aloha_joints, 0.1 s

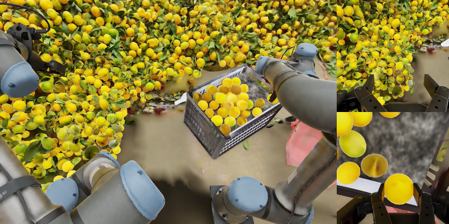R joints -108 -108 -101 -61 90 -65, 504 -621 306, 0 0 -100, 72 -69 0, 53. L joints -45 -55 -111 -84 70 40, 378 377 601, 47 -2 -88, 0 -100 2, 88. Camera -154 -26 1125, 57 -3 -82, -2 -100 2
[-0.793, -0.952, -1.937, -1.474, 1.221, 0.695, 1.00, -1.878, -1.879, -1.770, -1.064, 1.575, -1.130, 0.60]

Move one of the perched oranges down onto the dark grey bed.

[-0.793, -0.952, -1.937, -1.474, 1.221, 0.695, 1.00, -1.877, -1.894, -1.786, -1.032, 1.575, -1.130, 0.33]
